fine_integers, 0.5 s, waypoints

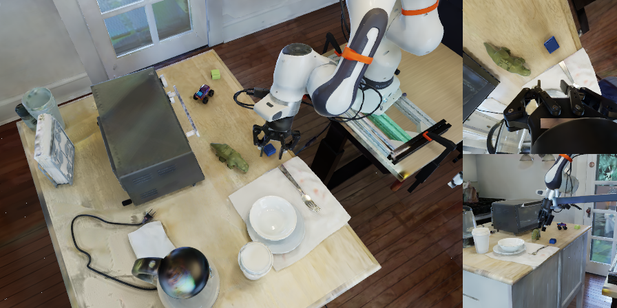R 481 58 98, 25 18 -95, -77 63 -8, 55. Camera 898 475 1015, -29 -45 -85, -84 54 1
48064,5806,9758,-12359,25482,787,5455

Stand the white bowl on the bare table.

50731,8134,9512,-9522,27148,-893,5419
